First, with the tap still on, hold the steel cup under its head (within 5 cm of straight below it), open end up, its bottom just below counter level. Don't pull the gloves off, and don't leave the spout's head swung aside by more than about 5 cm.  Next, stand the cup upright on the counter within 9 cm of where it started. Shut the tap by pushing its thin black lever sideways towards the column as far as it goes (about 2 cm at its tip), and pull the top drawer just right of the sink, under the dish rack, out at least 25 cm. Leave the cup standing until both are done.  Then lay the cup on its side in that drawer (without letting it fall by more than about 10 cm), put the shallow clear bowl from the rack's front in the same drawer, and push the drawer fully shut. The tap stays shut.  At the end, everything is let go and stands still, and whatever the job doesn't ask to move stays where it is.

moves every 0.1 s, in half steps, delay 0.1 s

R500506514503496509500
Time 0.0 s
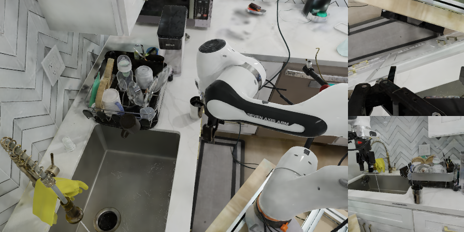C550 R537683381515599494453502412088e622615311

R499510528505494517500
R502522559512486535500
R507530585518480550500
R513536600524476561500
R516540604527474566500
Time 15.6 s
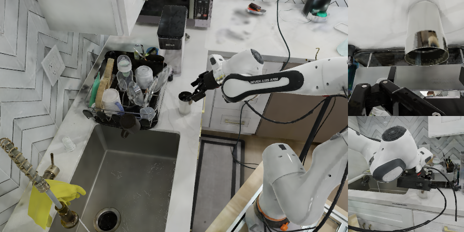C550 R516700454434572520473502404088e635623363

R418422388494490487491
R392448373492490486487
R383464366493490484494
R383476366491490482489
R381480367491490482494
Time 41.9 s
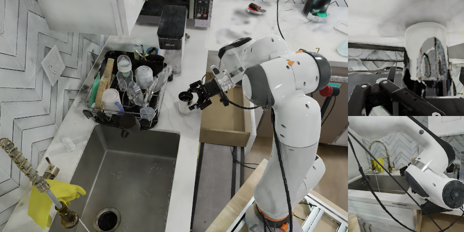C550 R511721454413544477525499403089e573615377

R493496505500498502460
R497496506500498500460
R497498504500498500460
R497498504500498500460
R498500502500498500460
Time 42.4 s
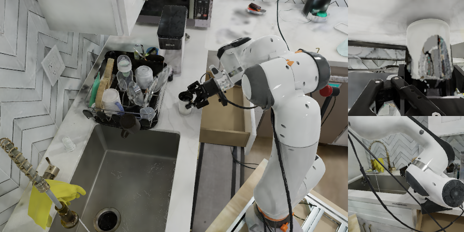C550 R510720454413544477525500403068e572615377

R498500500500498500460
R500500498498498500460
hold
hold
hold
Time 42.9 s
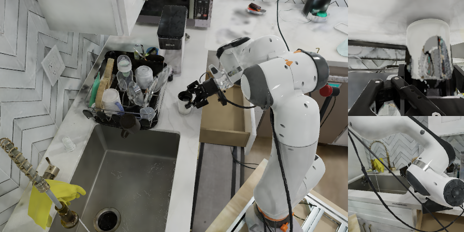C550 R510720455413544476526500403068e572615377

R502500498
R504500499
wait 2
R518484501
R534466504
R569456514499504484490
R598448521499510469490
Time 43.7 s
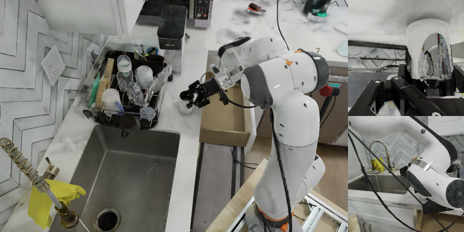C550 R514720456415546476527498404068e573614376

R613458526500518453490
R616472531503522440490
R613490528504526434490
R606502523504526430490
R598520517504526430490
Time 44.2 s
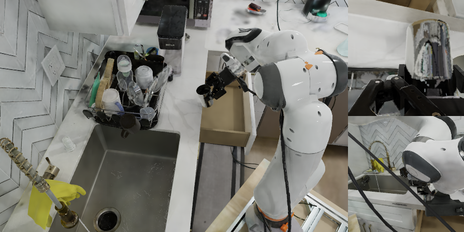C550 R538718463437576483514490402068e579610370

R595534515504526430490
R591552512504526430490
R589564512504526430490
R584584509504526430490
R579600510507524428490
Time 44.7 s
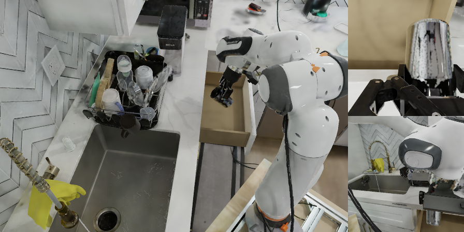C550 R558728466478597489493487401068e578610368

R575616511507524428490
R573624513505522428490
R565632513505520438490
R558636516505516446490
R544636518506510465490
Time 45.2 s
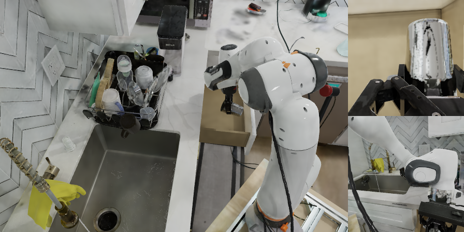C550 R573751465521597489475494403068e567617376

R531632520506506479490
R519620520506502489490
R507610517505502497490
R495590515506502503490
R487572514505502505490
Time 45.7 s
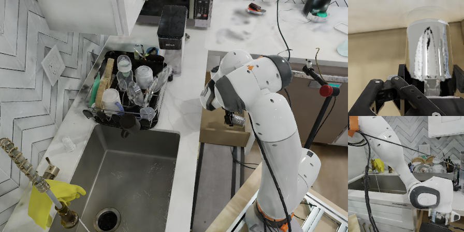C550 R579774466533594489474498403068e556628387

R483544513505502507490
R481522513505504509490
R480508511505504509490
R482500509505504509490
R483500507505504509490
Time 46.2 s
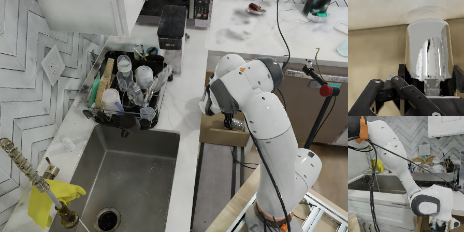C550 R580779467534594490474499403068e554633391

R481502505505504509490
R485500503503502507490
R490498500
R492496499
R494494497
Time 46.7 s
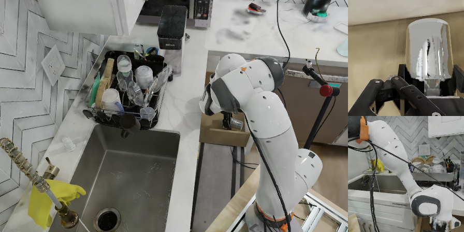C550 R578780468531595491473500404068e555633392

R496494497
R499496496
R501498494
R503500494
R503500492
